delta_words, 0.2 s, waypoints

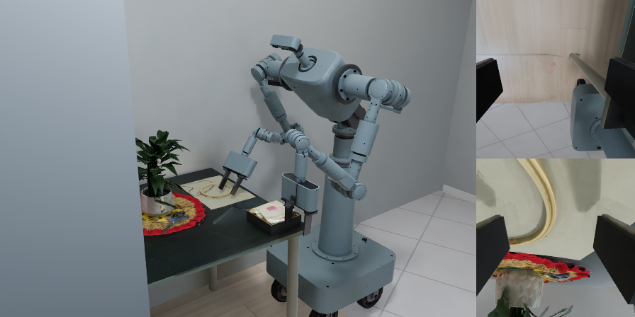R -51 837 1873, -45 80 -40, 72 7 -69, 70. L 209 750 1365, 0 100 3, -56 -2 83, 88. Camera 873, 0 34 94, 100 0 0

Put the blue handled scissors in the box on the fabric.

R left 1 up 17 near 1 ccw 1 open 18 L left 1 up 1 near 3 close 1
